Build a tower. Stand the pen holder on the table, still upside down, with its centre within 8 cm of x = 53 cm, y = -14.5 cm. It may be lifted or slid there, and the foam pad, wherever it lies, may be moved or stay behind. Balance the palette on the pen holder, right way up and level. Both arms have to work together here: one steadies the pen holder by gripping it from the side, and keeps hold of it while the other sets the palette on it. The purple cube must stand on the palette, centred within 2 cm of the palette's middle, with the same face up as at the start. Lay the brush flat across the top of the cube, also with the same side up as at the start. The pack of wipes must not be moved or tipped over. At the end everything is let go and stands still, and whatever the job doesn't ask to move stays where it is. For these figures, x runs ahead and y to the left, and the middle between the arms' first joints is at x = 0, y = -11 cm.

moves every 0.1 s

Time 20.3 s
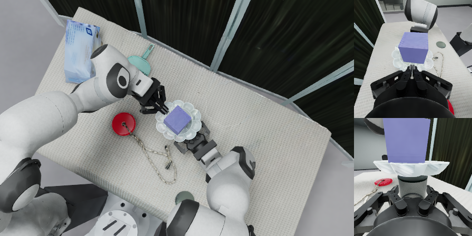C579 R503799304438511578579500562080e520680217 L489778311557572461443500418003e402661255

R499502499 L505515502
R499502498 L505514502
R499502498 L505511502
R499502498 L505509502
R499502498 L505507502
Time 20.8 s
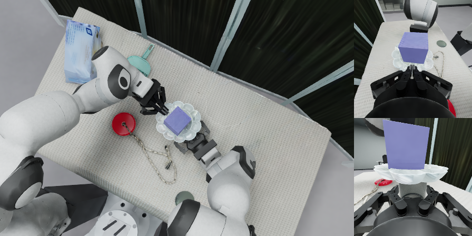C579 R503799304438510578578500563080e521680217 L489780310557572460443500418003e402662256

R499502498 L505506503
R499502498 L505506503
R499502498 L505506503
R499502498 L505505503
R499502498 L505503503
R499502498 L504501504
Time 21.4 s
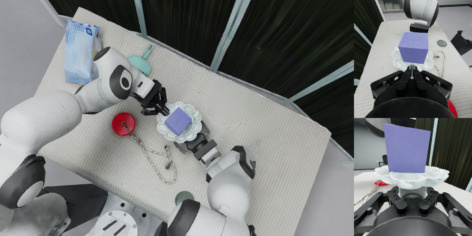C579 R503799304438510578578500563080e521680217 L490782310557572460443500418003e403663257

R499502498 L502500504
R499502498 L500500502
R499502498
R499502498
R500502498
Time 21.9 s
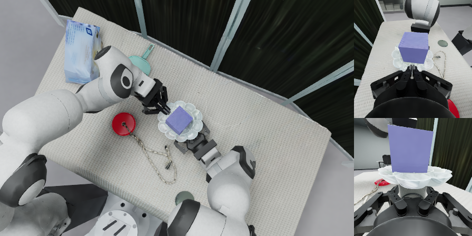C579 R503799304438510578578500563080e521680217 L490782311557572460443500418003e403663257

R500502498
R500502498
R500502498
R500502498
R500502498 L499499498
R500502498
R500502498 L499499498501500500514
R500502498 L499499498501500500514
